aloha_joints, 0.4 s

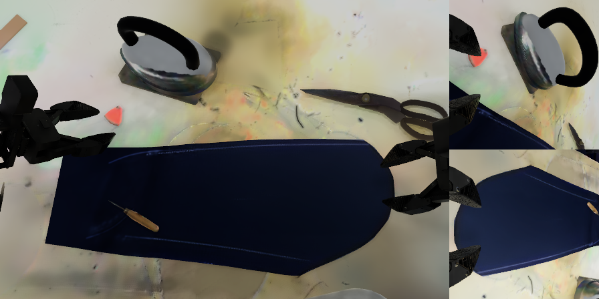R joints -12 -48 15 -121 -1 36 80, 379 -163 57, 1 64 -77, 100 -2 0, 58. L joints -6 52 6 -103 13 43 -64, 494 357 67, 45 -55 -70, -78 -63 -1, 58. Camera 157 -3 849, 34 14 -93, 4 -99 -14
[-0.099, 0.915, 0.111, -1.806, 0.223, 0.748, -1.109, 0.63, -0.210, -0.844, 0.261, -2.109, -0.011, 0.634, 1.396, 0.63]

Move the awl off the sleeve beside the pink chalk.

[-0.068, 1.006, 0.055, -1.677, 0.228, 0.338, -1.376, 0.63, -0.210, -0.844, 0.261, -2.109, -0.011, 0.634, 1.396, 0.63]
